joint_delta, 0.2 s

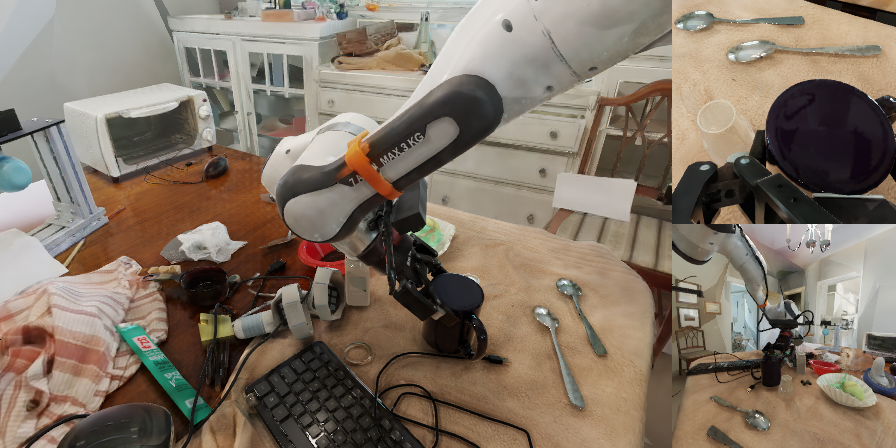R joints 24 50 -20 -82 1 79 -17, 489 30 88, -74 -27 -62, -34 94 0, 83. Camera 378 533 518, 46 -72 -51, -85 -53 -2

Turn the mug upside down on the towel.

R489529507530507483490459
